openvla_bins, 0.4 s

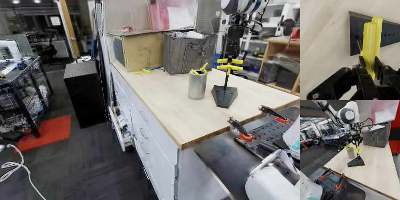R 445 -223 828, 5 88 48, -46 45 -77, 19. Camera 445, -6 -88 -48

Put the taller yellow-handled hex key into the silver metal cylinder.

126 106 116 128 128 128 1
